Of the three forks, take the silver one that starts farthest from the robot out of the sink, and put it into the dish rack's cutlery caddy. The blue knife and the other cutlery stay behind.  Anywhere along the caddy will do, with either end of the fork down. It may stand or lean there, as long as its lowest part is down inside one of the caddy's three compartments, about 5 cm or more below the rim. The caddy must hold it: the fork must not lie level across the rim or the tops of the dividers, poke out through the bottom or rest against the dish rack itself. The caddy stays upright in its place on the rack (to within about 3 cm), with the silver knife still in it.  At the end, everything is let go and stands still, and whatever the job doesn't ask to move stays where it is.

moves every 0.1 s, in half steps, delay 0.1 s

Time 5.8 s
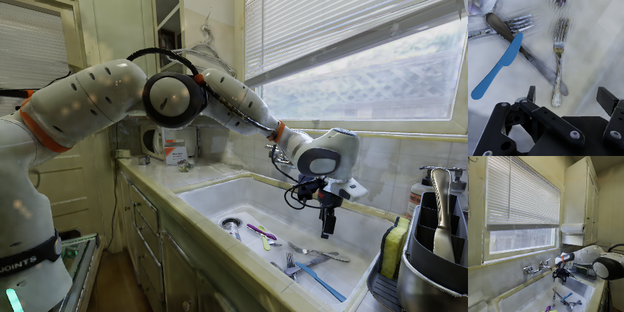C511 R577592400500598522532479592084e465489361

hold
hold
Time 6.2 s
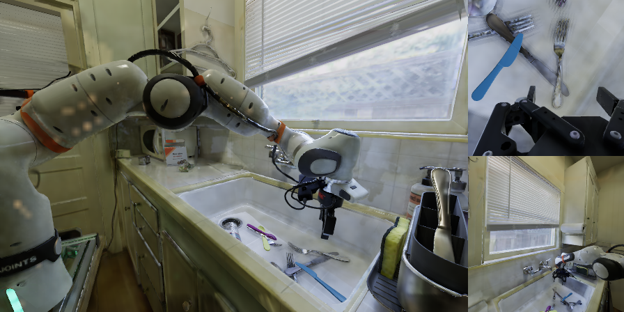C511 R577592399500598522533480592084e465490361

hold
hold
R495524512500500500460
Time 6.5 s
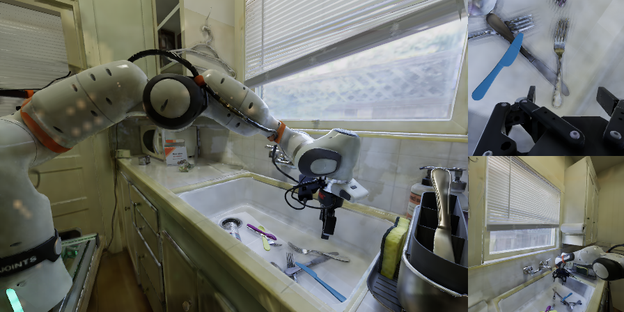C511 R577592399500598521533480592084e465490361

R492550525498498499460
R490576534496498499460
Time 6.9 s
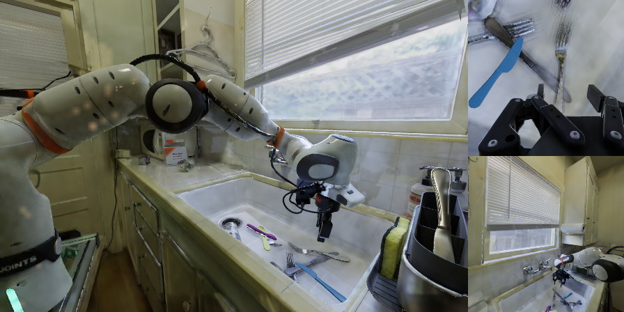C511 R574600402498598521532481593053e466494363

R506570531497500495469
R509556523497500495478
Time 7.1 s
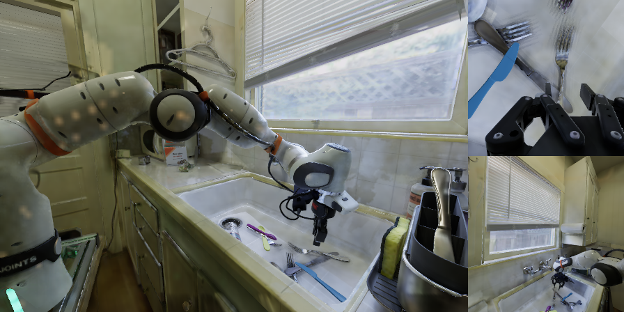C511 R573606405497598520532482593035e466498364

R513544519498500493487
R514538514496500492500
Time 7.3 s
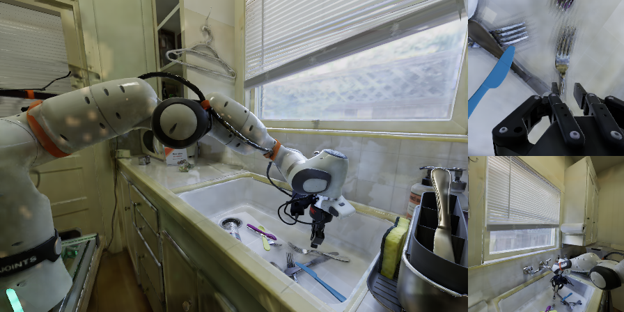C511 R573610406497598520532482593022e466501365

R514534511496500492500
R511526509495500493500
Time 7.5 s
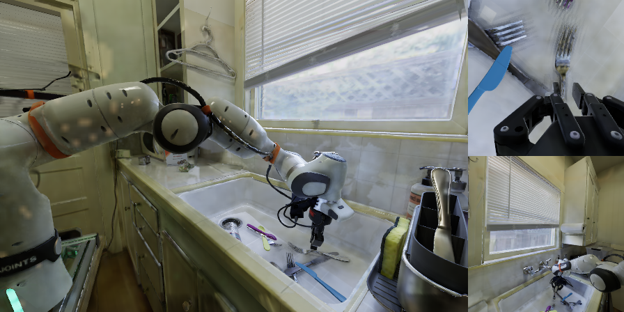C511 R573612407498598519532482593022e466504365

R511522506497500495500
R513520503497500495500
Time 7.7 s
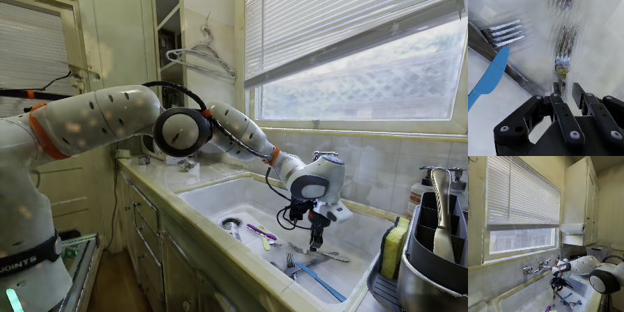C511 R573614407498598519532482593022e467505366

R513520500497500495500
R511520499497500495500
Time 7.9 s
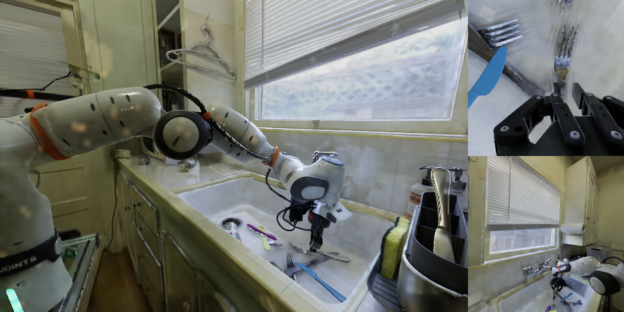C511 R573615408498598519532482593022e467507366

R510518498497500495500
R510514498497500495500
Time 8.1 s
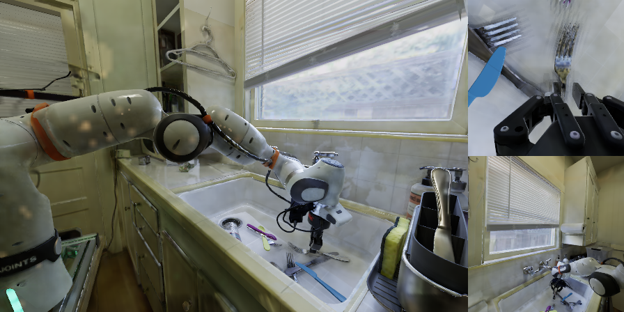C511 R573616408498598519532482593022e467508366

R511510496497500495500
R511508496497500495500
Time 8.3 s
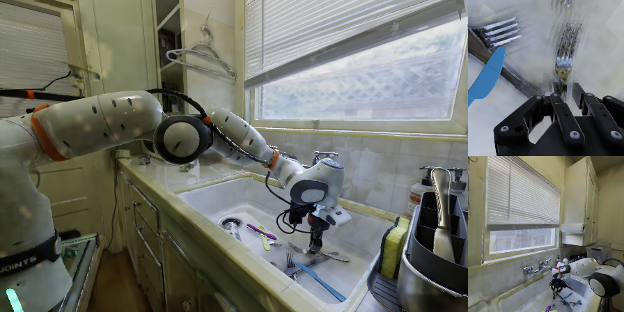C511 R573617408498598519532482593022e467509366

R511506496497500495500
R509504495497500495500
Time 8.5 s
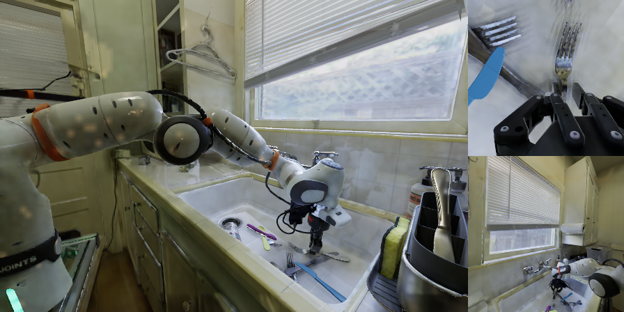C511 R573617408498598519532482593022e467509366

R509504495497500495500
R509502495497500495500
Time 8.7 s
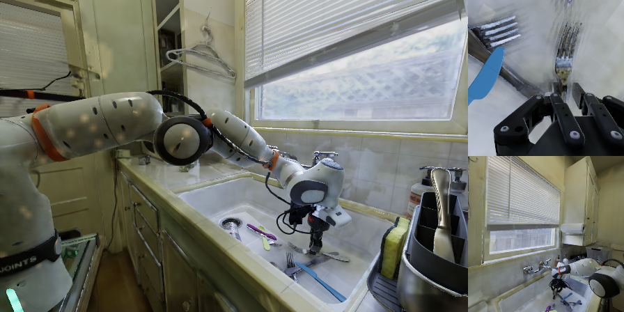C511 R574617408499598519532482593022e467509366

R507504495
R504504498
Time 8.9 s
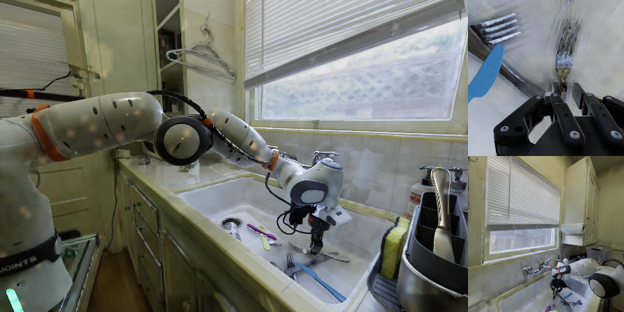C511 R574617407500598519532482593022e467510366

hold
hold
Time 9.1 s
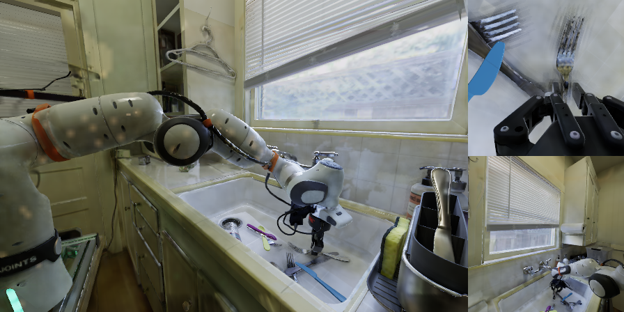C511 R575618407501598518532483593022e467510366

hold
R497498503
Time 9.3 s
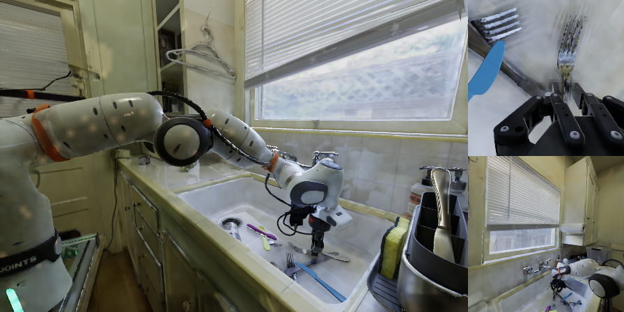C511 R575618407501598518532483593022e467510366

R497498503
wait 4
R497502500
R497506500
R497504500500500500493
R497504500500500500493
R498504499500500500495
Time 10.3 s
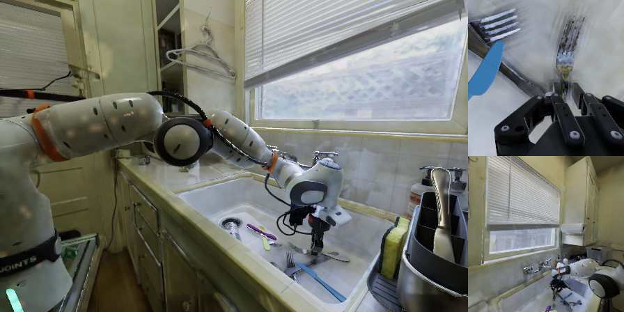C511 R575618407501598518532483593014e467510366

R498504499
R498504499
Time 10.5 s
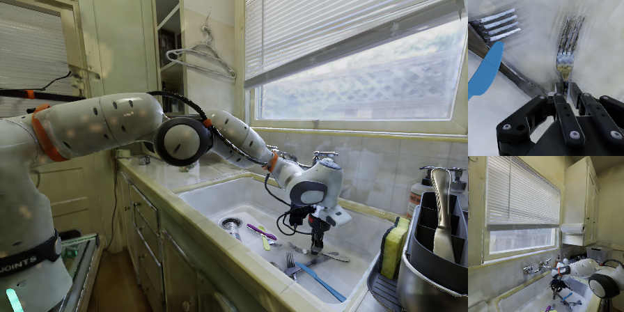C511 R575618407501598518532483593014e467510366

R498504499
hold
hold
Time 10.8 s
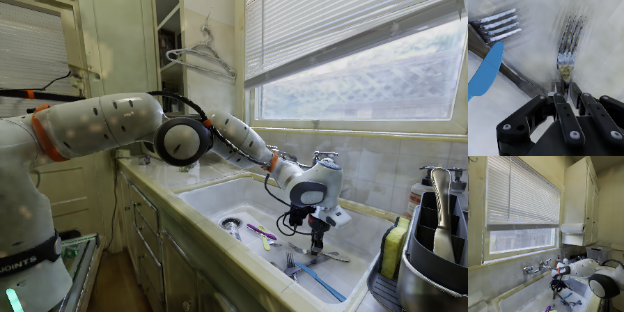C511 R575618407501598518532483593014e467510366

hold
hold
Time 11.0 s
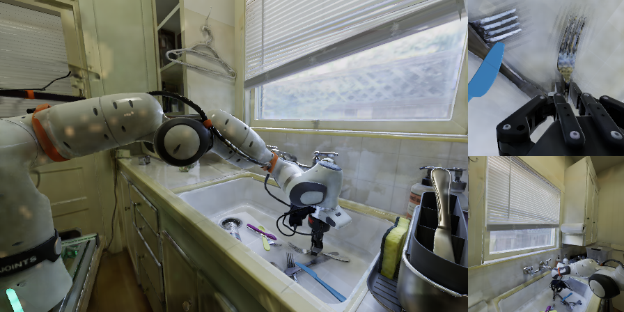C511 R575619407501598518532483593014e467510366

R500500500502500501486
R500500500502500501486
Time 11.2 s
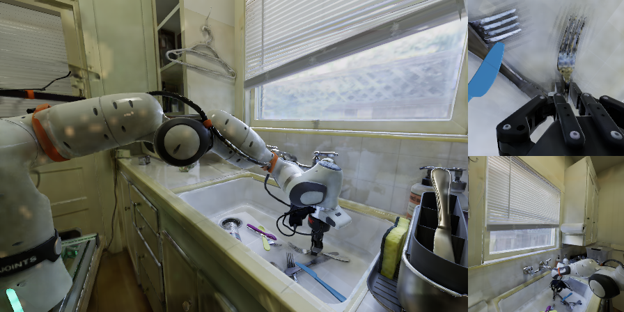C511 R575619407501598518532483593012e467510366

R500500500502500501488
R500500500500500500491
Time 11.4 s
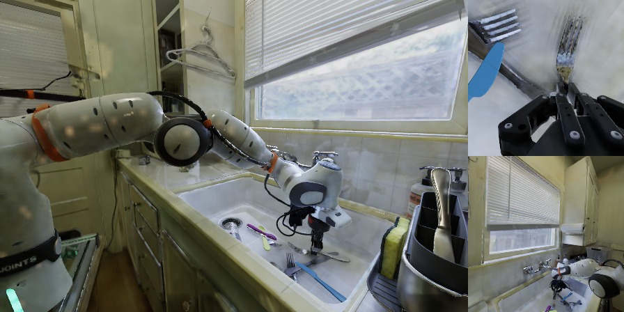C511 R575619407501598518532483593009e467510366

R500500500500500500491
R500500500500500500491
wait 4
R501486496
R501472493
R500442482498494499491
R499414473497486495491
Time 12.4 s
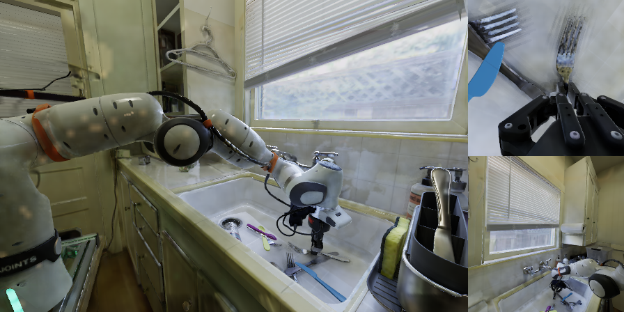C511 R575618407501598518532483593009e467509366

R495388462494474492491
R487374453490462490491
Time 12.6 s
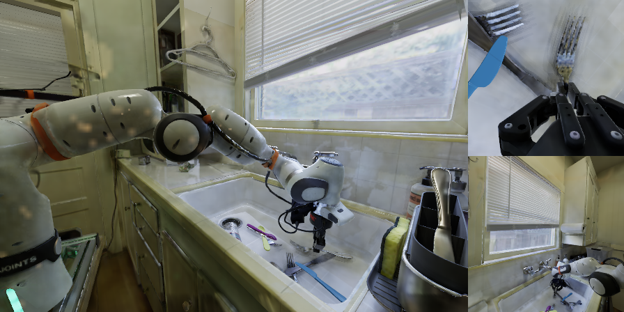C511 R577612405503599517528483594009e466504365

R479368447485454487491
R474370440483450486491
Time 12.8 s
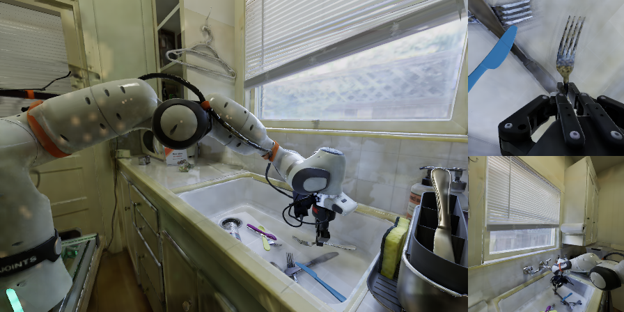C511 R578603403505599515518485597009e466496365

R470374436480446486491
R468380435479446485491
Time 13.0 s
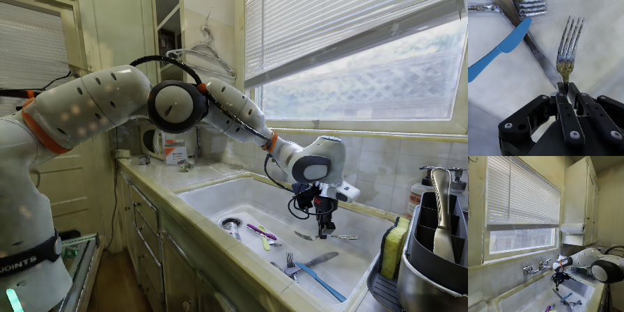C511 R578594400508599511506488599009e464488364

R468384432476446485491
R468386432476446485491
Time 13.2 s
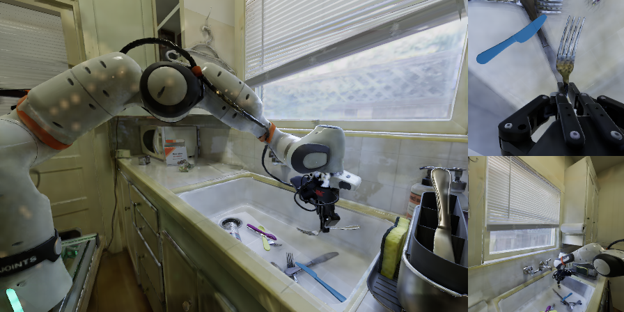C511 R578588397510599509496492600009e462482364

R469388433473446486491
R471390435473446486491
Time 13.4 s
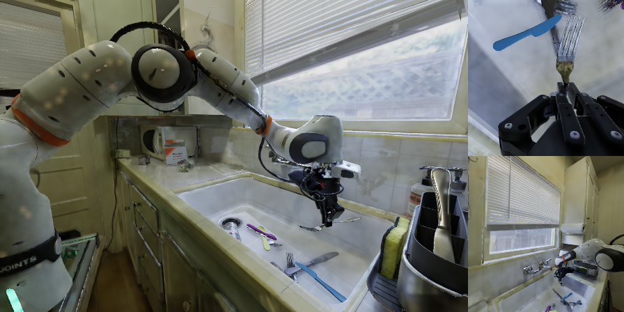C511 R577581393513599504483498599009e460475363

R475392436472446487491
R476394438470448489491
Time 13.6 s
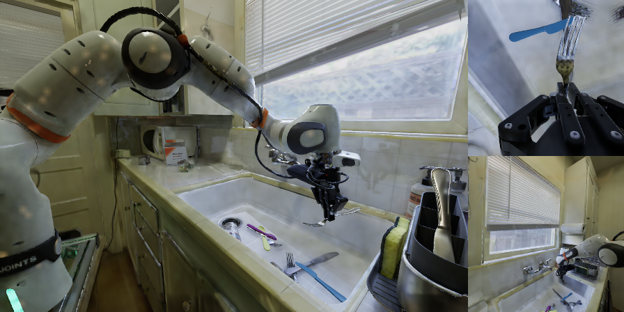C511 R577572388517598499468507594009e456468362

R479396441470448489491
R483396445469448490491
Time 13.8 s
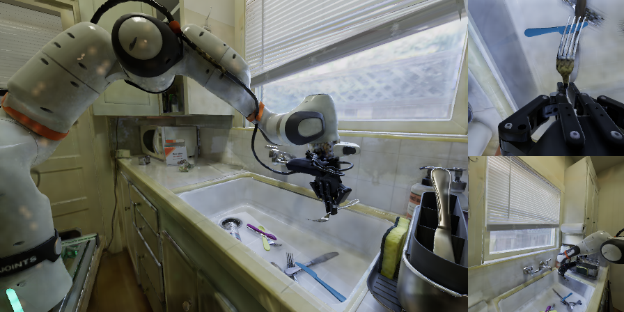C511 R576565384520598494457515589009e453463361

R485398449469448490491
R488400451468450492491
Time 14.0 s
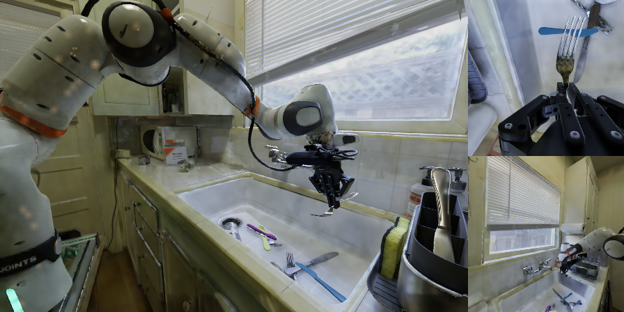C511 R576558381524596489447523581009e450459361

R490402453467450493491
R493404455465452495491
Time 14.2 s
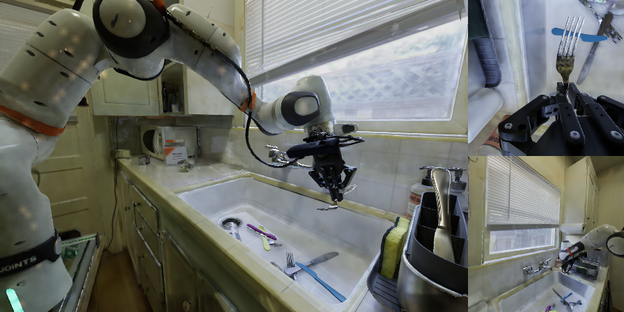C511 R576551379528595484438530572009e447456360

R493406458463452495491
R493408458463454495491
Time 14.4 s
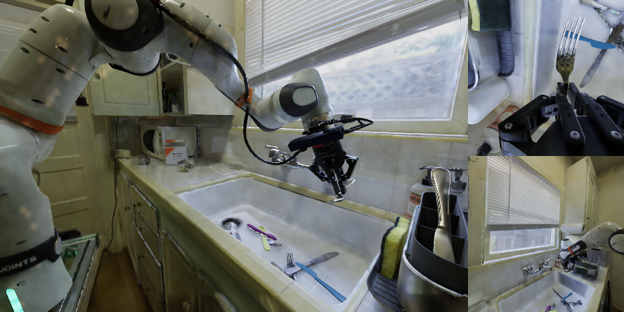C511 R577545376532593480431537562009e445453360

R492410462462454499491
R492412462460456501491
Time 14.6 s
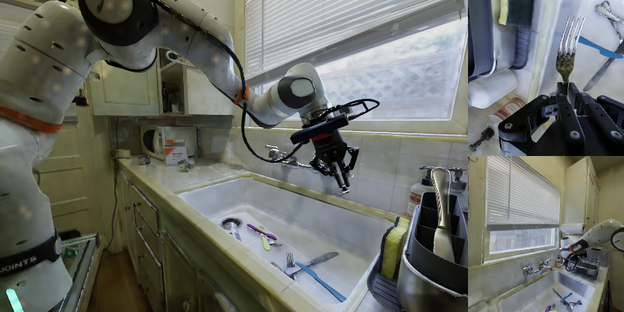C511 R578540375536590475425544550009e443451360

R494412464459458503491
R494414464457458501491
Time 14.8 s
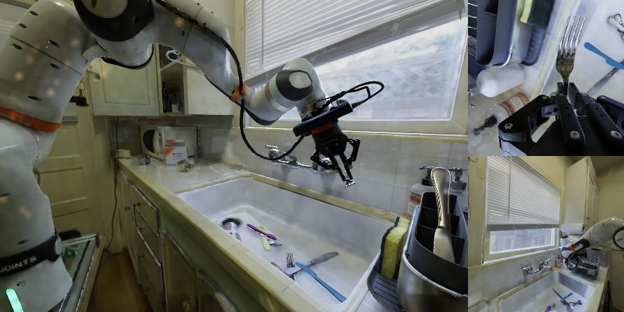C511 R578536373539588471422548540009e442450360

R494416466456460503491
R494418466455462504491
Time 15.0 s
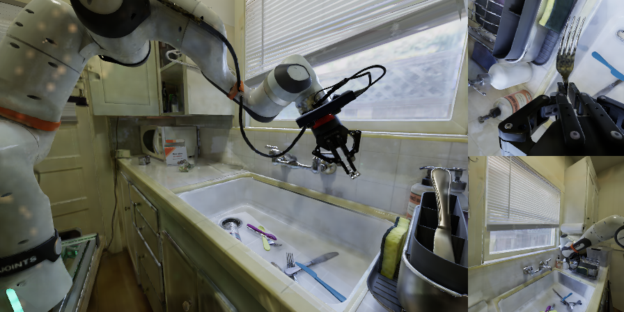C511 R579529371544583465418553523009e440448360

R495422468454464506491
R496422471452464507491
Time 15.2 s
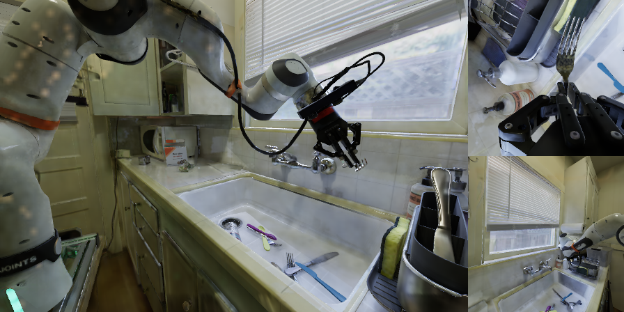C511 R580524370547579461416554510009e438447360

R497424472452466507491
R499426473451468509491
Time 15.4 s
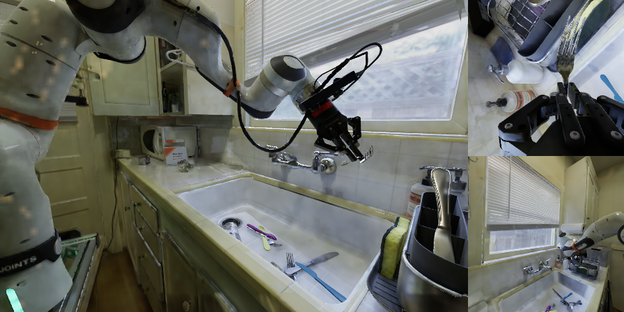C511 R580521369549576457416554499009e438447360

R499426473451470509491
R500428474448472509491
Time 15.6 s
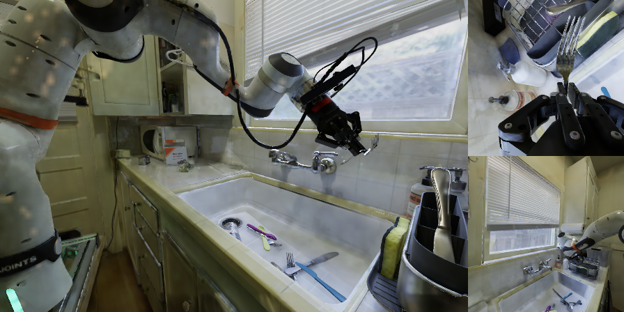C511 R581516368553570452416551483009e436446360

R500428474448474509491
R502430476447474511491
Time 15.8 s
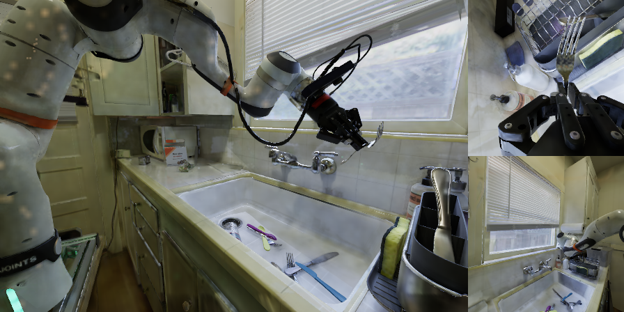C511 R581512367555564447417547470009e436446361

R503432477447476511491
R503432477446478512491
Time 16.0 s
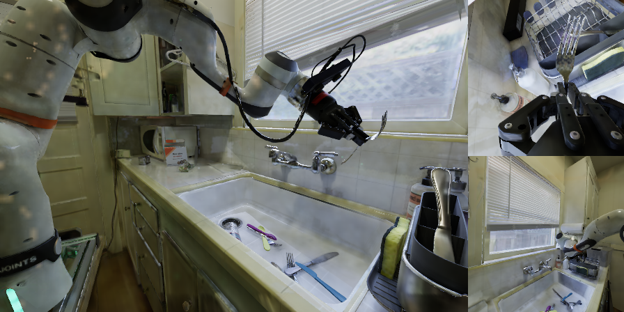C511 R582509366558559443418541459009e435446362

R502438478450482510491
R501442480454486509491
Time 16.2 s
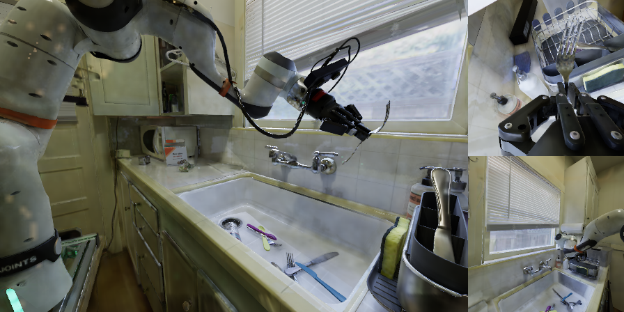C511 R583506365560553440420533449009e435446362

R498454483468492507491
R497468485481498505491
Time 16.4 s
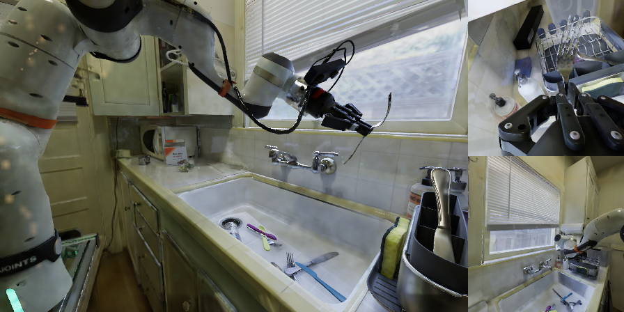C511 R583504365561549438421528445009e434445363

R496476486489500504491
R499478486492502504491
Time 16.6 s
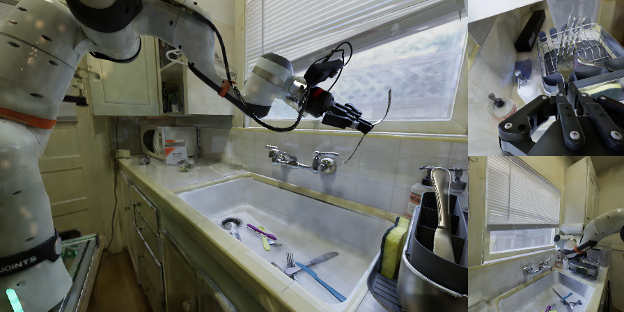C511 R583503365562547437422525443009e434445363

R497480487493502502491
R497480487494502501491
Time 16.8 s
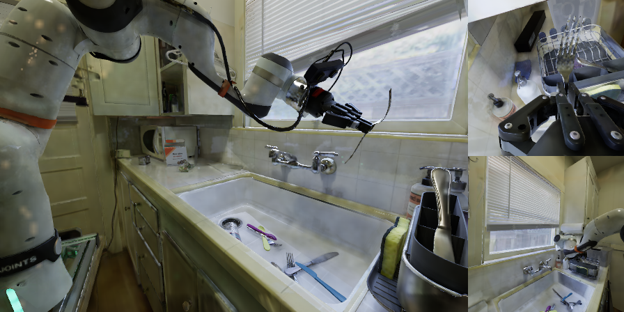C511 R583502364561547436422524443009e434445363

R499482492
R498484496
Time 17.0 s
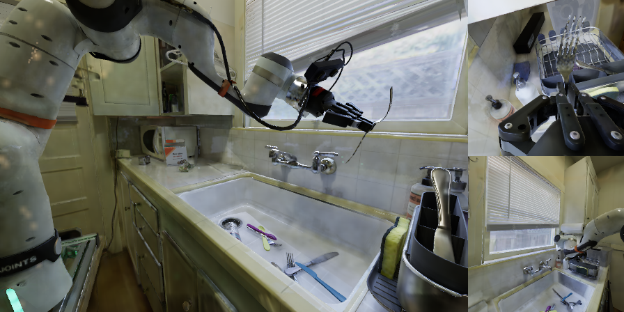C511 R583501363561546435422523443009e434445363

R498488499
R500494500
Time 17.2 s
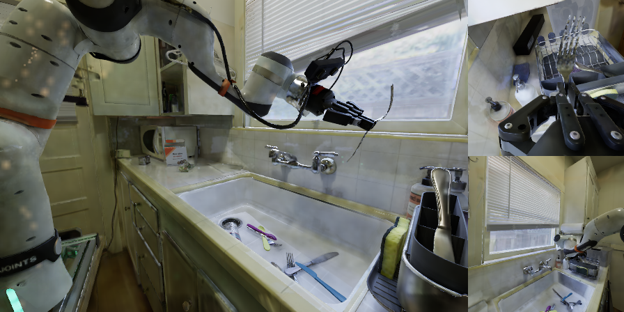C511 R583500363561545435421523443009e434445364

hold
hold
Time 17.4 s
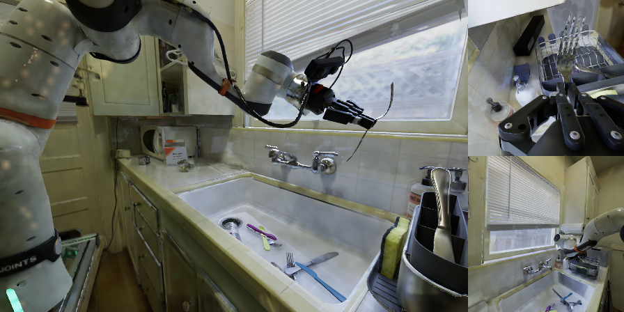C511 R583500363561545435421523443009e434445364

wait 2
R519500480492498501491
R542498459482496503491
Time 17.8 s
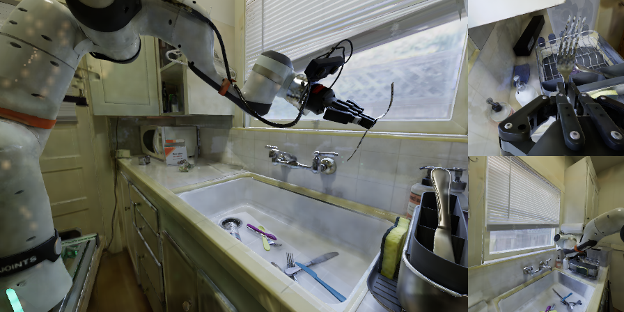C511 R583500363561545435421523442009e434445364

R564498441473492501491
R582500433469490500491
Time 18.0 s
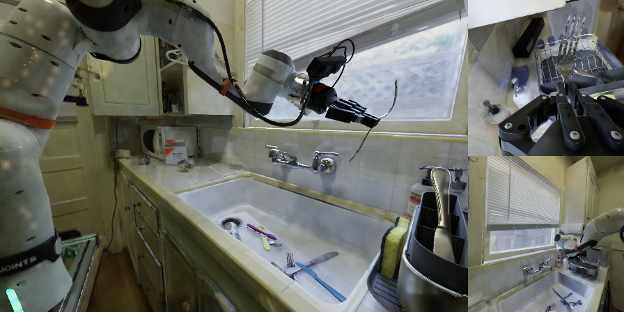C511 R584498359561542433421518441009e435446363

R594506433466488500491
R578510456474490500491
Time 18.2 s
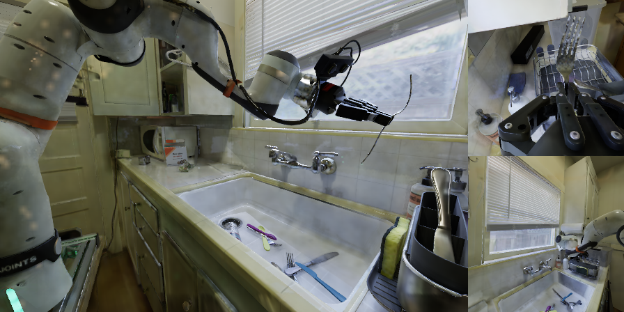C511 R589498353562537430422513438009e437448363

R581508461474490500491
R584506461473488498491
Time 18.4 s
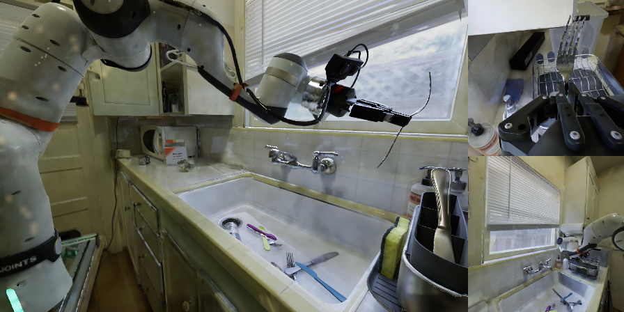C511 R593498349562533429423509437009e440451364

R592502451469486500491
R579506461477488499491
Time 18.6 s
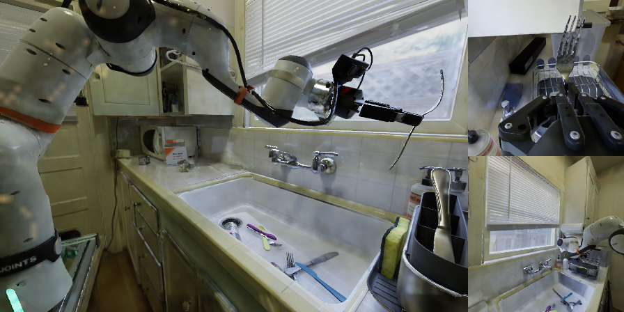C511 R597497345564528428424504435009e443453364

R578514456484490500491
R581520452491492498491
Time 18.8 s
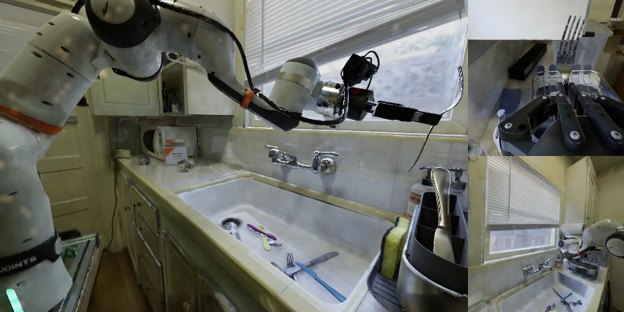C511 R602498341564525428425501434009e446456363

R570520462496494499491
R562540468497494497491
